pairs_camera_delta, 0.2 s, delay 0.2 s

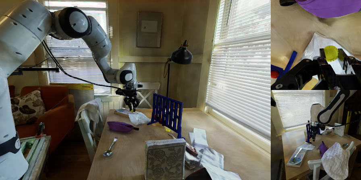R -20 147 975, 7 95 31, -84 -11 53, 29. Camera 484, 1 -97 -22

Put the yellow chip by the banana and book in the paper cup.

position x=+71 y=-96 z=-27 rotation rx=+5.3 ry=+7.6 rz=-0.4 grip=-29
